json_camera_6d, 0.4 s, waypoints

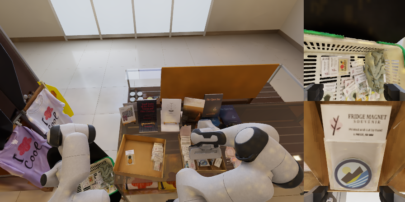R 341 401 1004, 4 100 9, 100 -5 3, 65. L -561 582 1193, 35 36 87, 80 -60 -7, 76. Camera 1087, -1 -66 -75
{"right": {"position": [0.341, 0.401, 1.004], "rotation": [-0.033, -0.089, 0.996, 0.999, -0.046, 0.029], "gripper": 0.065}, "left": {"position": [-0.561, 0.582, 1.193], "rotation": [-0.495, -0.715, 0.494, 0.798, -0.599, -0.069], "gripper": 0.076}}

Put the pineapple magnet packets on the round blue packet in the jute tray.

{"right": {"position": [0.341, 0.400, 1.005], "rotation": [-0.027, -0.089, 0.996, 0.999, -0.040, 0.023], "gripper": 0.078}, "left": {"position": [-0.561, 0.582, 1.193], "rotation": [-0.494, -0.714, 0.495, 0.797, -0.599, -0.068], "gripper": 0.078}}
